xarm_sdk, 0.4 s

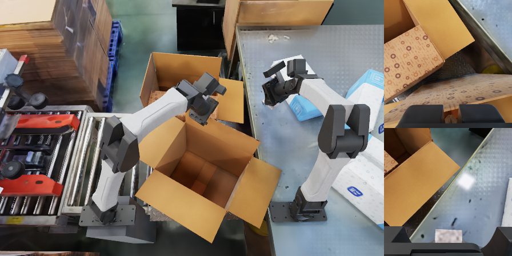R 458 -314 390, 48 32 -82, 58 -81 2, 43. L 318 -8 436, 25 -35 -90, -64 -76 12, 0. Camera -122 46 1212, 48 -1 -88, -2 -100 0
right.set_servo_cartesian([457.5, -314.2, 389.9, 178.6, -35.0, 36.3])
right.set_gripper_position(493)
left.set_servo_cartesian([318.3, -7.7, 435.8, 172.7, -24.4, -37.0])
left.set_gripper_position(0)

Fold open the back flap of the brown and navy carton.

right.set_servo_cartesian([522.2, -304.9, 384.3, 179.7, -33.8, 21.4])
right.set_gripper_position(434)
left.set_servo_cartesian([373.8, -44.3, 425.8, 172.5, -34.9, -35.0])
